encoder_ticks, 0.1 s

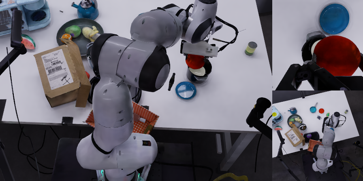R joints 6 12 -38 -119 6 129 -25, 494 -295 180, -2 -4 -100, 16 99 -4, 74. Camera -352 -80 1293, 52 3 -86, 5 -100 0
2120,2187,1620,693,2117,3520,1764,74

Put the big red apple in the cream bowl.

2062,2289,1648,796,2214,3495,1685,34
